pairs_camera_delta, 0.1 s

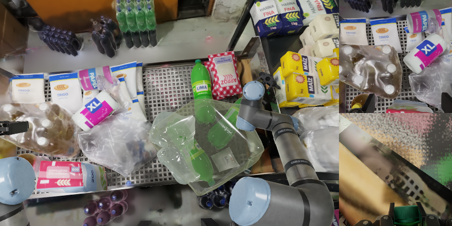R 433 -89 1097, 38 -1 92, 69 67 -28, 32. L -440 34 604, -1 -5 100, 100 -4 1, 87. Camera 1082, 0 -29 -96

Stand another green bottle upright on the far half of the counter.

R: position x=+4 y=-14 z=-27 rotation rx=+4.0 ry=+3.4 rz=-1.0 grip=-32 | L: position x=+0 y=+0 z=+0 rotation rx=-0.1 ry=+0.0 rz=+0.1
